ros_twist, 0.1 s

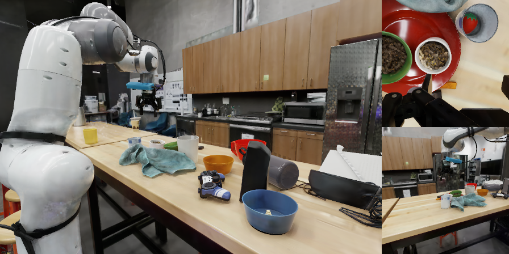R 588 251 204, 0 12 -99, -11 99 12, 88. Camera -168 -470 295, 84 51 -15, 52 -86 -4

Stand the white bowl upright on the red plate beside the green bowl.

twist: {linear: {x: 0.000, y: 0.000, z: 0.000}, angular: {x: 0.00, y: 0.00, z: 0.00}}
gripper: {position: 0.088}
